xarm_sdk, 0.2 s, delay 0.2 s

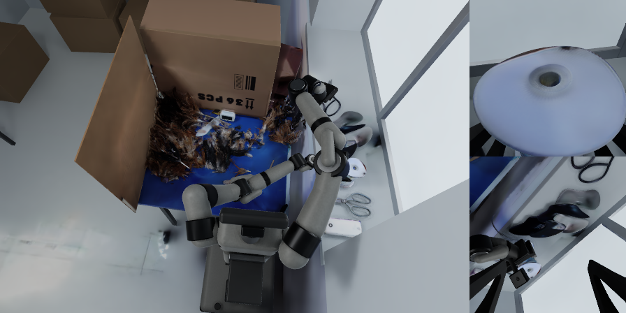R 512 -263 520, 12 -38 -92, 70 -63 35, 89. L 339 -443 294, -24 -95 -22, -97 24 -1, 78. Camera -194 48 1392, 46 2 -89, 7 -100 1
right.set_servo_cartesian([511.9, -263.0, 520.3, 159.3, 10.9, 43.9])
right.set_gripper_position(844)
left.set_servo_cartesian([339.2, -442.5, 294.0, -178.1, -77.3, -105.9])
left.set_gripper_position(735)

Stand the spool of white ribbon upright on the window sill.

right.set_servo_cartesian([511.8, -263.1, 520.2, 159.3, 10.9, 43.9])
left.set_servo_cartesian([337.6, -447.4, 287.1, -179.1, -77.7, -104.6])
left.set_gripper_position(850)
